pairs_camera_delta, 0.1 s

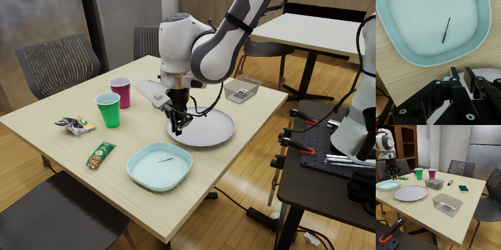R -36 16 819, -2 80 59, -60 -48 63, 16. Camera 583, -1 -82 -58

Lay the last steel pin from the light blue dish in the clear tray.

position x=-25 y=+41 z=-12 rotation rx=-1.3 ry=+8.8 rz=+4.4 grip=-1
